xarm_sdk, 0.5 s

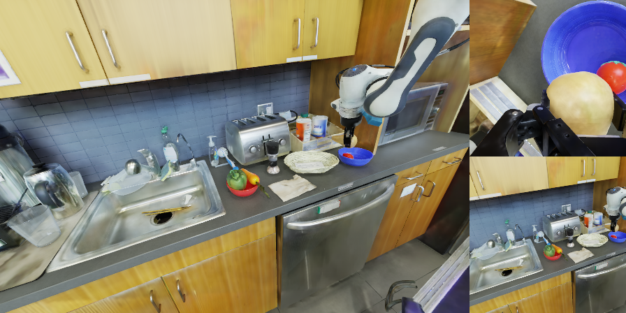R 519 -242 103, 15 -39 -91, -40 81 -42, 61. Camera 77 559 451, 82 -38 -43, -46 -88 -12
arm.set_servo_cartesian([518.6, -241.8, 103.3, -155.1, -1.8, -154.7])
arm.set_gripper_position(596)

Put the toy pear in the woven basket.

arm.set_servo_cartesian([526.7, -156.0, 117.3, -166.7, -0.4, -169.0])
arm.set_gripper_position(202)
